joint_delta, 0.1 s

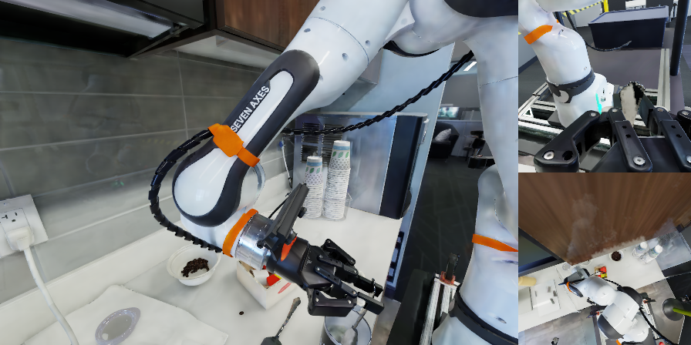R joints 14 17 21 -127 10 70 20, 158 186 207, -90 -36 -25, -34 93 -15, 22. Camera 108 477 485, 67 -68 -30, -71 -70 -2

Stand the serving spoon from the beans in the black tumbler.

R504512499513502498495478
